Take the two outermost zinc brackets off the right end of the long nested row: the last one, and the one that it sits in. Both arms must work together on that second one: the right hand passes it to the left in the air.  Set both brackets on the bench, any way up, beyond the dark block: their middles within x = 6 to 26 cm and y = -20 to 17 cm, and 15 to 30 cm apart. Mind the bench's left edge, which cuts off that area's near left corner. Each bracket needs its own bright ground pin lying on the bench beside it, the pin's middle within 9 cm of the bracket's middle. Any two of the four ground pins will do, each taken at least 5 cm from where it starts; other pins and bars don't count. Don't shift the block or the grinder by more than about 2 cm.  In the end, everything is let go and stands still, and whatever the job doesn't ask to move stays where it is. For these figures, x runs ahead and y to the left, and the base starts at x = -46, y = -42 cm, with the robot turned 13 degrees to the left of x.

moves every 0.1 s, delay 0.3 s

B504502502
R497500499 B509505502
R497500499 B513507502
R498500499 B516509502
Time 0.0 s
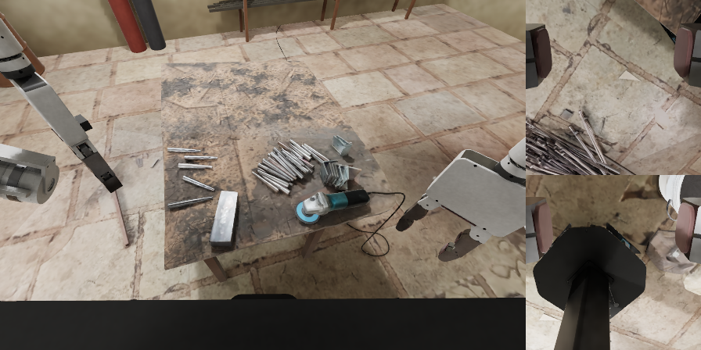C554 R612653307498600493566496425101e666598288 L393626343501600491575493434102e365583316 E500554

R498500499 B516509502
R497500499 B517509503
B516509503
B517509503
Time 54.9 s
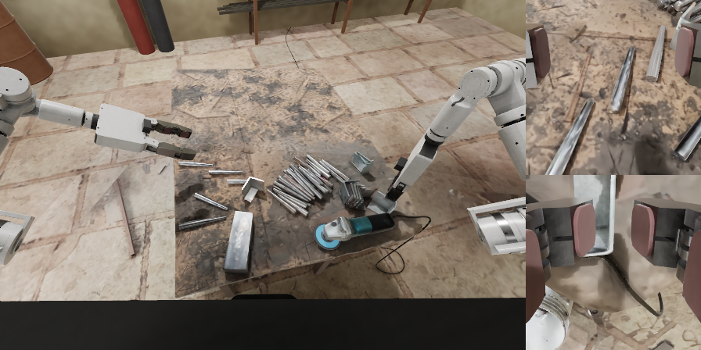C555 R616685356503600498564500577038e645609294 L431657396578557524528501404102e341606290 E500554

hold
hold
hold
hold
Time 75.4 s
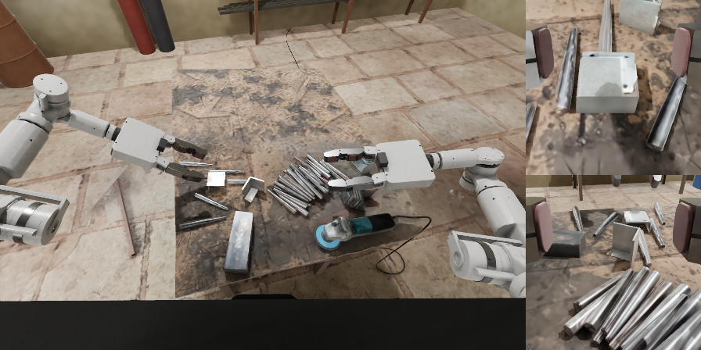C555 R553652361402521505506500600101e637630277 L439671383581559502502501400101e355607300 E500554

hold
hold
hold
hold
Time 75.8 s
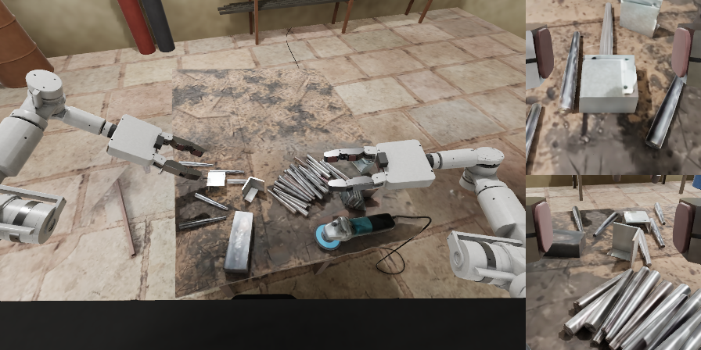C555 R553652361402521505506500600101e637630277 L438669383581559502502501400101e354606300 E500554

hold
hold
hold
hold
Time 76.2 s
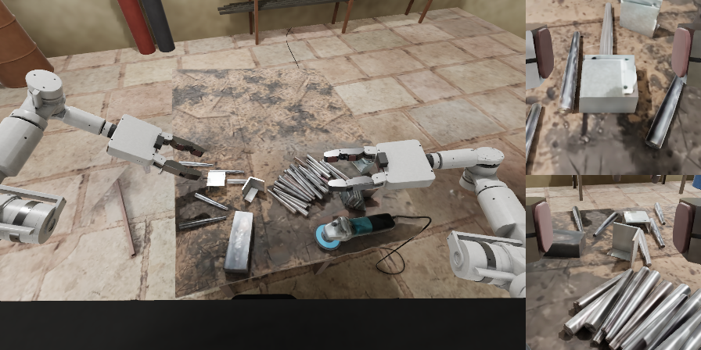C555 R553652361402521505506500600101e637630277 L438669383581559502502501400101e354606300 E500554

hold
hold
hold
hold
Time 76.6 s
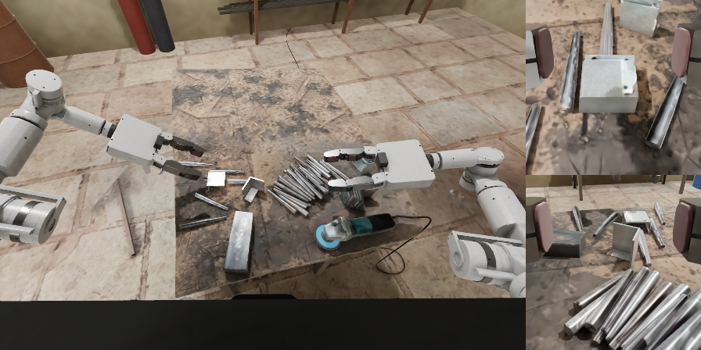C555 R553652361402521505506500600101e637630277 L438669383581559502502501400101e354606300 E500554

hold
hold
hold
hold
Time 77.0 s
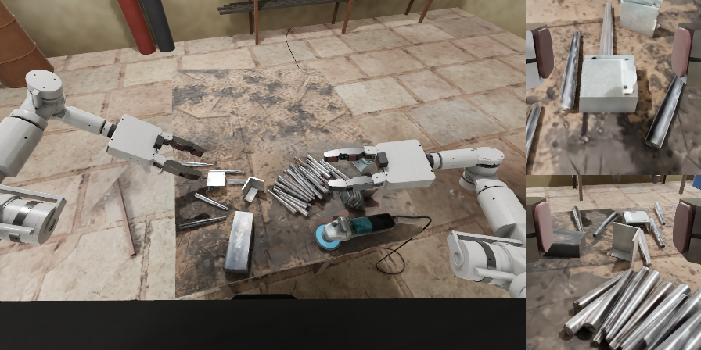C555 R553652361402521505506500600101e637630277 L438669383581559502502501400101e354606300 E500554

done
